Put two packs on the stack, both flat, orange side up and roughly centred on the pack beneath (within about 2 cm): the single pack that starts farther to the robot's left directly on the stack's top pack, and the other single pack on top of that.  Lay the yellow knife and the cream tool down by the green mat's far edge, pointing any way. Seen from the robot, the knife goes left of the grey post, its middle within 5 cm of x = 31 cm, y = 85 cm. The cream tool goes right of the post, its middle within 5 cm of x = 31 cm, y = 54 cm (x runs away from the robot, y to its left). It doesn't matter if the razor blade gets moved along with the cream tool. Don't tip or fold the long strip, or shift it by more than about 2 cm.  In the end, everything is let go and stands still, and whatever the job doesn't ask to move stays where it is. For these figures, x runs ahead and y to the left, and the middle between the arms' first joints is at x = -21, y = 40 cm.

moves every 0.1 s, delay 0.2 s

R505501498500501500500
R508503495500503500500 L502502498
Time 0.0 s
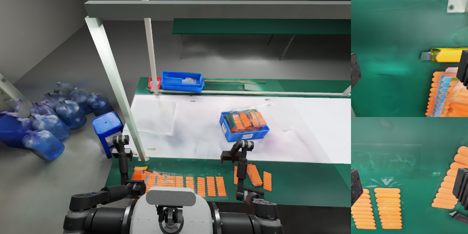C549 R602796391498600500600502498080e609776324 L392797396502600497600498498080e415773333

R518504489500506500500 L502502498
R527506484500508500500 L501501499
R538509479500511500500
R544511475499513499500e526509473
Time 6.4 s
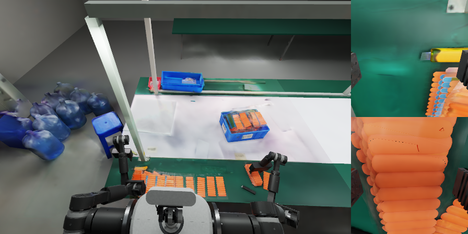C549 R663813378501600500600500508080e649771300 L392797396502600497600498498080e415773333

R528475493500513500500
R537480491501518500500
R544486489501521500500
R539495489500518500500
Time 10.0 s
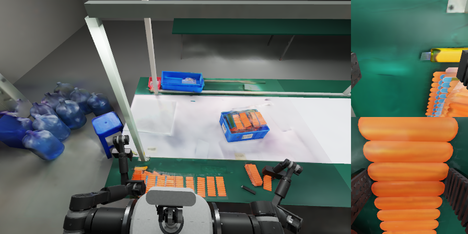C549 R688823370500600500593500464063e651771296 L392797396502600497600498498080e415773333

R495473505500495500490
R486473509500491500490
R472480514501486499490
R461486518501482499490
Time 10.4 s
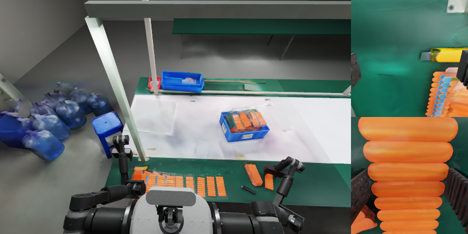C549 R687814371500600499595500468063e653769298 L392797396502600497600498498080e415773333

R456496519500480500490
R455502519500479500490
R464507515500484500490
R474510511500489500490
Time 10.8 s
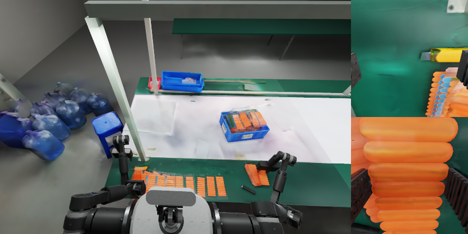C549 R669810379501600499600499498063e651769302 L392797396502600497600498498080e415773333

R485511506500494500490
R493510503
R497506501
R499503500
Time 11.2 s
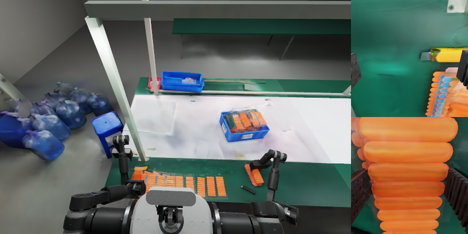C549 R662814382501600500600499508063e648770303 L392797396502600497600498498080e415773333

hold
hold
hold
hold
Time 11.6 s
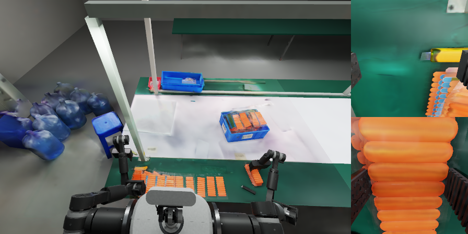C549 R662814383501600500600499508063e648770303 L392797396502600497600498498080e415773333

R500500500500499500517
R500500500500499500517
R500495500500500500512
R500490500
R500478500
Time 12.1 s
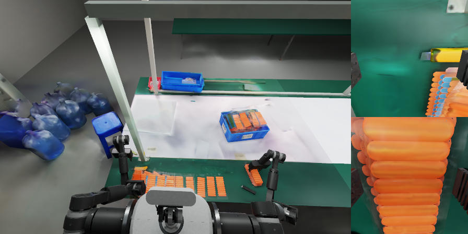C549 R662814382501600499600499509079e648770304 L392797396502600497600498498080e415773333

R500467501
R502463502
R502464502
R502474502
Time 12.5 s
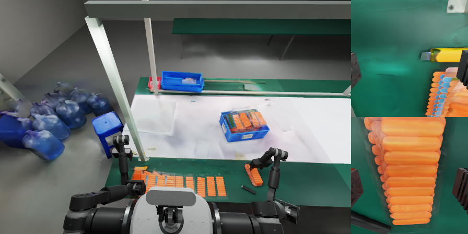C549 R661803382500600499600500510079e650767306 L392797396502600497600498498080e415773333

R501483502
R500493501
R500498501
hold
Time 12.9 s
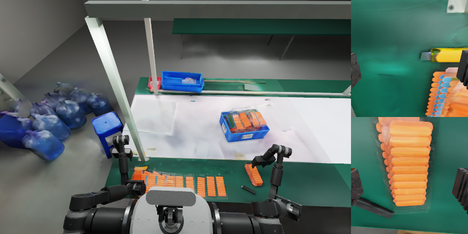C549 R661796382501600499600499509079e652765309 L392797396502600497600498498080e415773333

hold
L500501499499496500466
L501501498497493500466
L502503496494484499482
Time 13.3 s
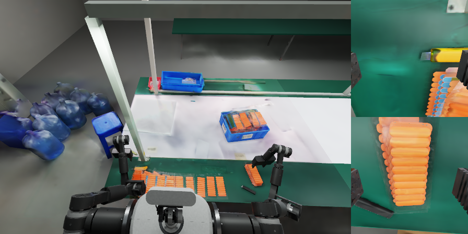C549 R661795382501600499600499509079e652765309 L392797396502600497600498499073e415773333

L503503496492477499500e496495508
L504504495490471497500e495493510
L501505494488466496500
L504504494488464493500
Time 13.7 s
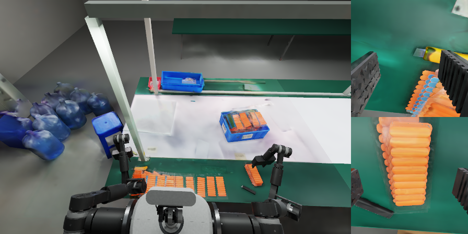C549 R661795382501600499600499509079e652765309 L393799394506599488596497528048e417770335

L505504494489464492500
L505504495491464490500e500493507
L506504495492463489500e498496504
L502505494494465489500
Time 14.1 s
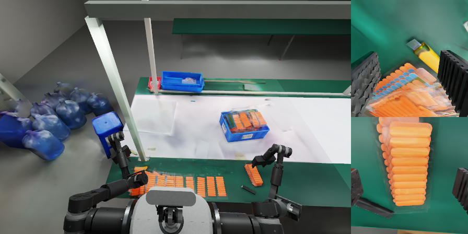C549 R661795382501600499600499509079e652765309 L394801391525595479567499575048e420765340

L503505495496465488500
L507508496498471489500
L509511496499478491500
L510512497499486494500e507506489
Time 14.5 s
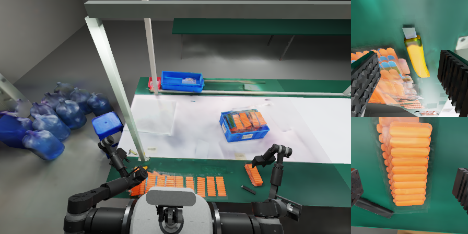C549 R661795382501600499600499510079e652765309 L396804388551586492515500599048e423763340

L511513499500493497500e504510487
L507511498
L505507498
L503503499
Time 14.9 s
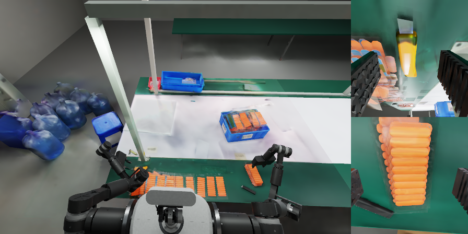C549 R661795382501600499600499510079e652765309 L399808388557582500501499600048e425764338

L501501500
hold
hold
L502503500500500500494
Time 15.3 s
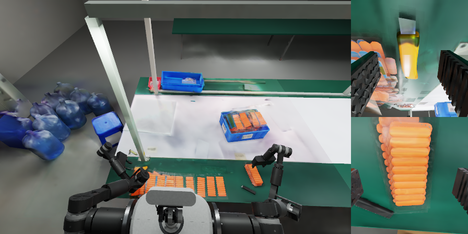C549 R661795382501600499600499510079e652765309 L400810388557582500501499600048e426764336

L504507500500499500494
L509514500
L514520500
L514519500e501512484
L513518500e498514483
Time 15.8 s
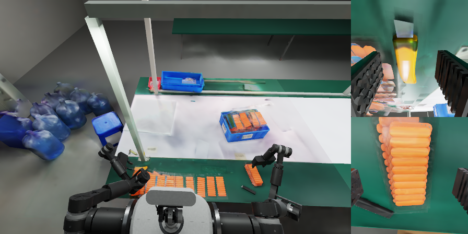C549 R661795382501600499600499510079e652765309 L403815388556583501499499600043e428766334

L508515497
L500500500
L500500500500500500500
L499502498
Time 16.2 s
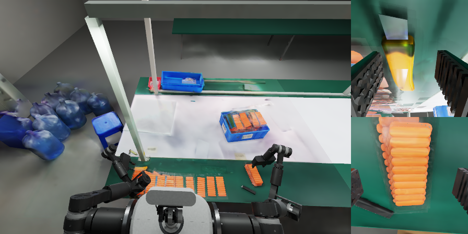C549 R661795382501600499600499510079e652765309 L405816390556583502499498600043e428768331

L498497499
L498499500
L500500500
hold
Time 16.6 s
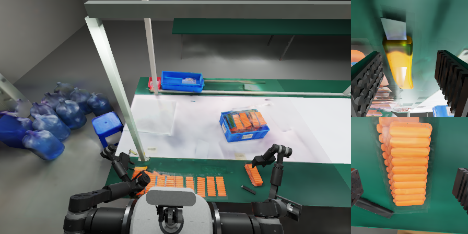C549 R661795382501600499600499510079e652765309 L404816390556583503499497600043e427767332

hold
L499499499500500500504
L498498497499501499500
L498499496
L498501495499500500500e491509493
L502504496e492511489
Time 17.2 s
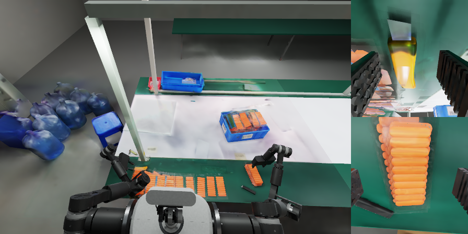C549 R661795382501600499600499510079e652765309 L403815389556583502499498600046e427768332

L503509496
L505509498
L506509499
L506508499e494509489
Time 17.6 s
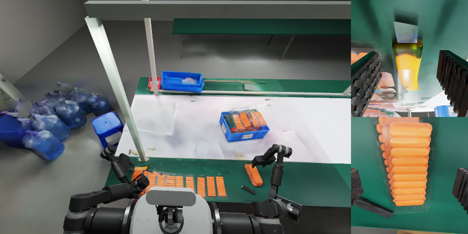C549 R661795382501600499600499510079e652765309 L404817388556583501500499600046e425771329

L506507499e491511488
L502507498
L501504499
L501502500
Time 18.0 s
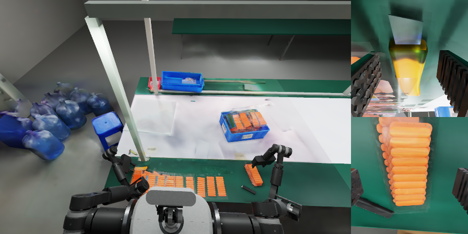C549 R661795382501600499600499510079e652765309 L406820387557582501500499600046e424773325

Le494504497
Le494504497
hold
hold
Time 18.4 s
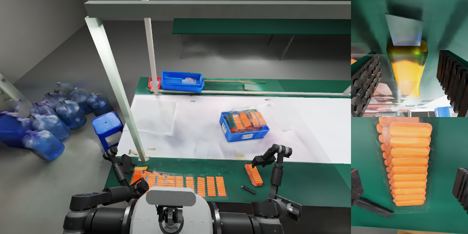C549 R661795382501600499600499510079e652765309 L407821388557582501500499600046e423774324

hold
L501499500500500499460
L500500500500501499460
L500500500500500500468
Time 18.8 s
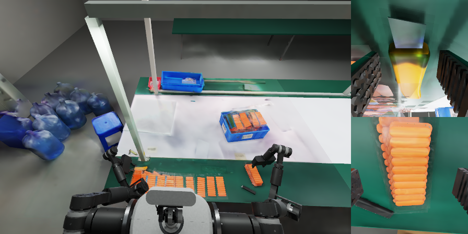C549 R661795382501600499600499510079e652765309 L407821387557582500500499600040e422775324

L500500499500500500468
L501500499500501500468
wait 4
L498500501
L496499501
L490498503
L486497504e478507500
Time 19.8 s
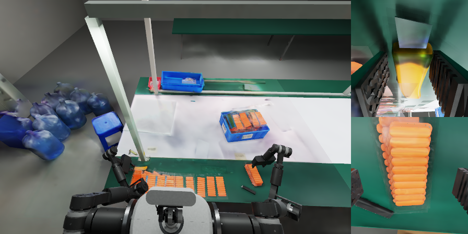C549 R661795382501600499600499510079e652765309 L406821388556583501500499600033e421775324

L477496506e468508502
L468497507500502501490
L461497510499503501490
L458495513500504500490
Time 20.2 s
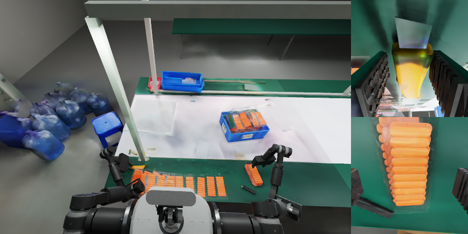C549 R661795382501600499600499510079e652765309 L400820390557582500501499600033e413776326

L458495519500506500490
L459496524500508501490
L464496529500510501490
L468497532499511500490
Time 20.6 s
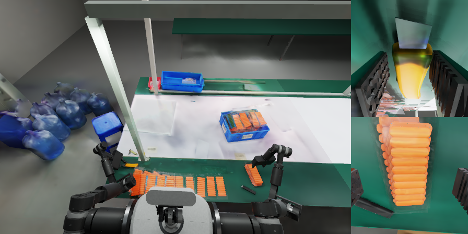C549 R661795382501600499600499510079e652765309 L384819396557582495509500600033e396773334

L474500529499509500490
L480502523500507501490
L488504514500504501490
L493505508
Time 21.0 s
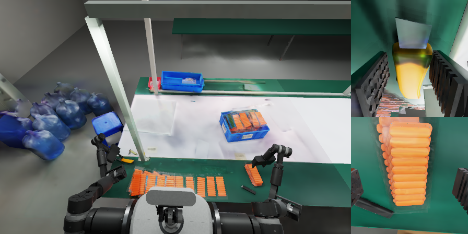C549 R661795382501600499600499510079e652765309 L373819408556582486524500597033e380764346

L497504503
L499502501
hold
hold
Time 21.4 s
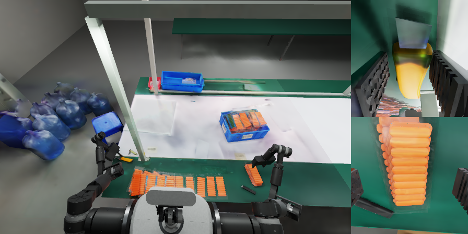C549 R661795382501600499600499510079e652765309 L371821412555582485526501597033e375760349

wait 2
L500500500500501500521
L500499500500501500521
L500496500500500500518
L499492500
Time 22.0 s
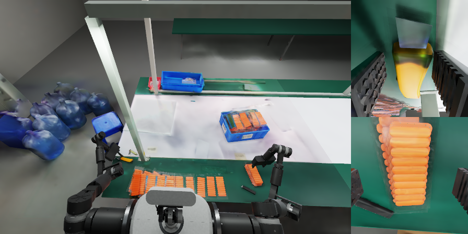C549 R661795382501600499600499510079e652765309 L371821412555582485526501596046e375760349

L503483499500501501500
L506476500501502502500
L514472509502505505500
L520469516502507508500
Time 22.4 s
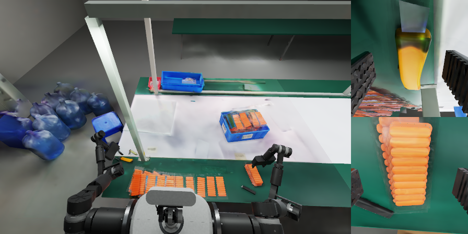C549 R661795382501600499600499510079e652765309 L371816411554583484527501596056e377759350

L528473528504509510500
L532478538505511512500
L530488534504510510500
L525495527504508507500
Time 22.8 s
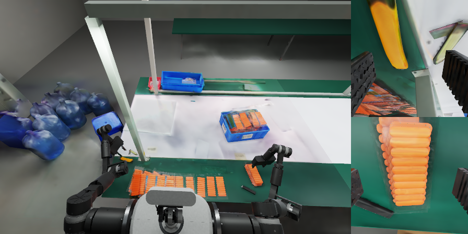C549 R661795382501600499600499510079e652765309 L382804422538591483539501592056e384755355

L519506516502505504500
L514513506501503502500
L509515500
L506515498
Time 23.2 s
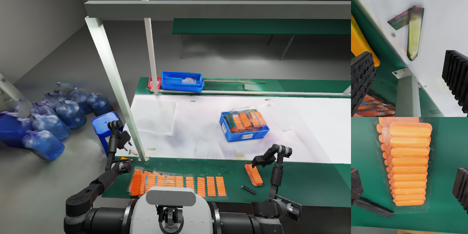C549 R661795382501600499600499510079e652765309 L390804429531594485545500589056e389751358

L504511497
L503506497
L501503499
hold
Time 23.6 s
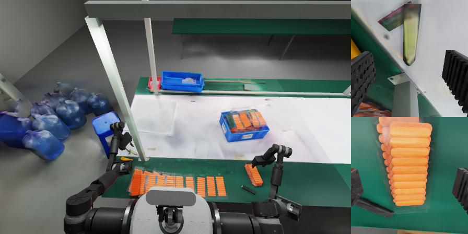C549 R661795382501600499600499510079e652765309 L392809429530594485546500589056e390753357

hold
hold
hold
L501504499500500500482
L503507499500501500482
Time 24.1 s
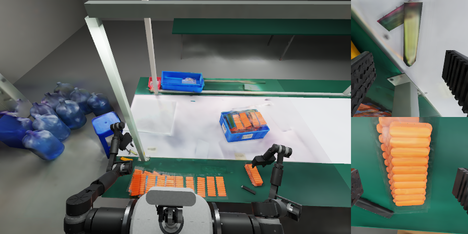C549 R661795382501600499600499510079e652765309 L392810429530594485546500589056e391753357

L506515498499503500492
L509522497499504500500
L508522496500503500500
L507520496500503500500
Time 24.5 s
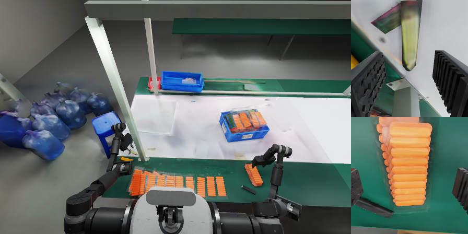C549 R661795382501600499600499510079e652765309 L394815428529594483549500587039e391754357

L506514497
L504509498
L502505499
L501503499
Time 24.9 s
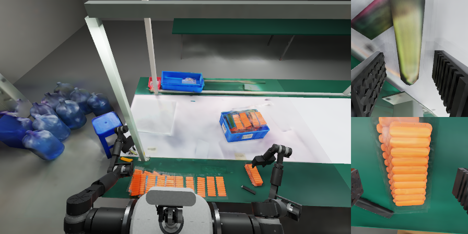C549 R661795382501600499600499510079e652765309 L396821428529594483551500586039e392755355

L501502499500500500462
L500501499500500500462
L500501500500500500479
L500500500500500500482
